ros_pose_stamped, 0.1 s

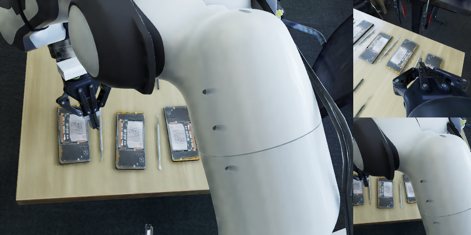R 471 207 49, -52 -29 -80, -49 87 0, 4. Camera -32 211 850, 53 -21 -82, -9 -98 19
pose: {position: {x: 0.4707, y: 0.2069, z: 0.0491}, orientation: {x: 0.238, y: -0.919, z: 0.078, w: 0.306}}
gripper: {position: 0.0043}

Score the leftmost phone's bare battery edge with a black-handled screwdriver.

pose: {position: {x: 0.4729, y: 0.2077, z: 0.0492}, orientation: {x: 0.238, y: -0.919, z: 0.078, w: 0.305}}
gripper: {position: 0.0000}
